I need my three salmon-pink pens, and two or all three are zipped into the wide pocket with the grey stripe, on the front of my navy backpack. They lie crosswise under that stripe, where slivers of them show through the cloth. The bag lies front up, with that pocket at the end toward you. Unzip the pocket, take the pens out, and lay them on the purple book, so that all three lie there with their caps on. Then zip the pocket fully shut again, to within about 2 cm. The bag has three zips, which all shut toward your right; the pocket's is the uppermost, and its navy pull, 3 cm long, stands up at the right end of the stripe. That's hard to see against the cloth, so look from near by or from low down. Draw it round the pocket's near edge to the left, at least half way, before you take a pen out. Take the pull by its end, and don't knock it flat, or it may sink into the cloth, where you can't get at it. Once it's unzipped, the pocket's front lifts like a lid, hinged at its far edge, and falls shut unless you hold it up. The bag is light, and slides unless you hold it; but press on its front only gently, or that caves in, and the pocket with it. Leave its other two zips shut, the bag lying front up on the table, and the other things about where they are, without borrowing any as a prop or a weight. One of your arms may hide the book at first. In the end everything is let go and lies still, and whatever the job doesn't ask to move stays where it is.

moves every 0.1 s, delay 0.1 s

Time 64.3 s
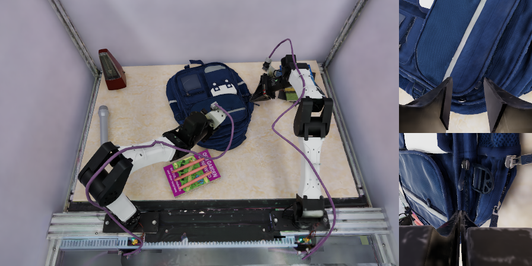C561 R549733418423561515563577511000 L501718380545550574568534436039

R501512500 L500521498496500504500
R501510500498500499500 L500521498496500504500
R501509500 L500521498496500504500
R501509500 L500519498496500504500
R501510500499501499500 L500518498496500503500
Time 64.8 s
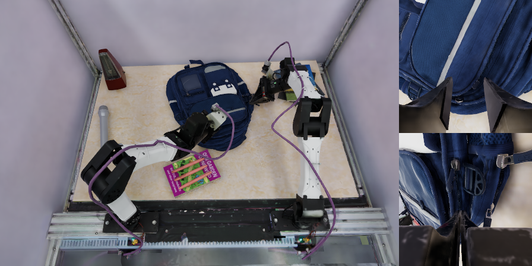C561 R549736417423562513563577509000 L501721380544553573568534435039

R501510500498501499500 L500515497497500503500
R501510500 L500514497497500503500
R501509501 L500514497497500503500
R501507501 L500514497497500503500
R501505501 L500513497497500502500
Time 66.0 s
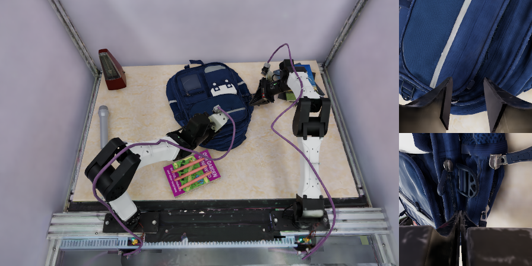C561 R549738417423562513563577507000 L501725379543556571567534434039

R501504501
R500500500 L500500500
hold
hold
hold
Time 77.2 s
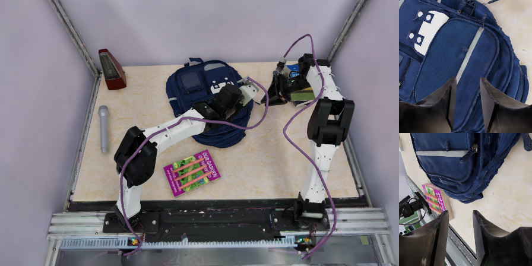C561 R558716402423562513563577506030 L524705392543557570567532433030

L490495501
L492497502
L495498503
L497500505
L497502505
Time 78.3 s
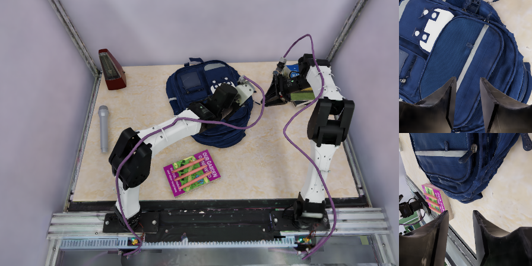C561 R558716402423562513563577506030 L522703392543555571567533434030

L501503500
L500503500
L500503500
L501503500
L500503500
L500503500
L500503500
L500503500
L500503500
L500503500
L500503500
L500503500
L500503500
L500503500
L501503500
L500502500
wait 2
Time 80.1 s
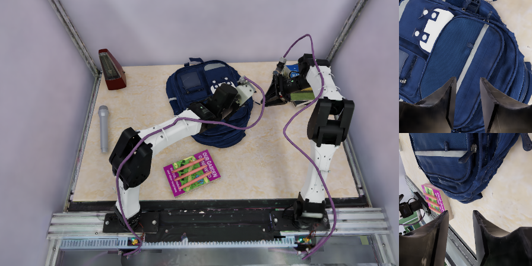C561 R558716402423562513563577506030 L522703392543556571566534433030

hold
hold
hold
hold
hold
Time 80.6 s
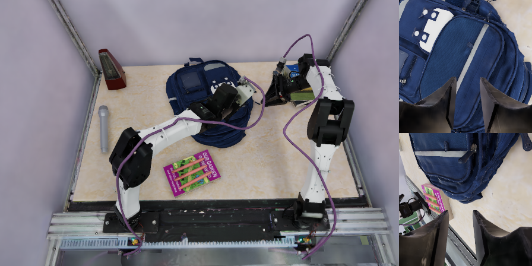C561 R558716402423562513563577506030 L522703392543556571566534433030

hold
hold
hold
hold
hold
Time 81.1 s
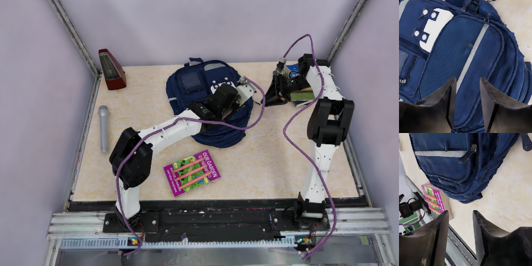C561 R558716402423562513563577506030 L522703392543556571566534433030

hold
hold
hold
hold
hold
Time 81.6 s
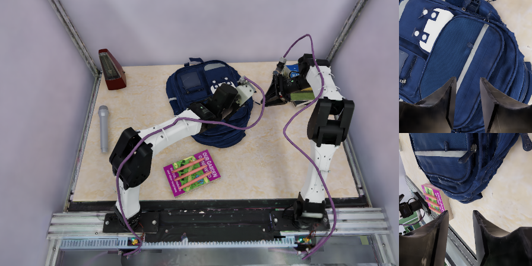C561 R558716402423562513563577506030 L522703392543556571566534433030

done
